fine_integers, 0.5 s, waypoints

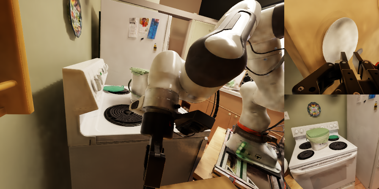R 162 675 55, -38 54 -75, -44 61 66, 17. Camera 100 811 305, 61 -73 -30, -73 -67 13
16215,67542,5481,8382,-26274,-9839,1670

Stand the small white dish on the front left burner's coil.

16831,65671,5281,8294,-26336,-9964,1661
